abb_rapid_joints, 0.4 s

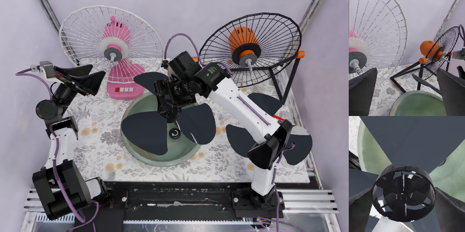R joints 46 108 119 -68 -9 23, 273 38 275, 28 51 -81, 49 -80 -34, 83. L joints 22 70 41 65 50 -54, 345 288 388, 77 -52 37, -63 -68 37, 87. Camera -171 11 966, 51 1 -86, 1 -100 -1
T_ROB_R: MoveAbsJ [46.2,107.6,119.4,-67.7,-8.9,23.0], vmax, fine, tool0;
T_ROB_R: g_MoveTo 83.1;
T_ROB_L: MoveAbsJ [22.3,69.9,40.6,65.3,50.3,-53.9], vmax, fine, tool0;
T_ROB_L: g_MoveTo 86.8;

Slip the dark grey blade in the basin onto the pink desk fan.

T_ROB_R: MoveAbsJ [36.9,93.6,95.2,-28.3,-30.3,33.5], vmax, fine, tool0;
T_ROB_R: g_MoveTo 42.3;
T_ROB_L: MoveAbsJ [12.8,68.6,39.8,65.3,51.4,-54.9], vmax, fine, tool0;
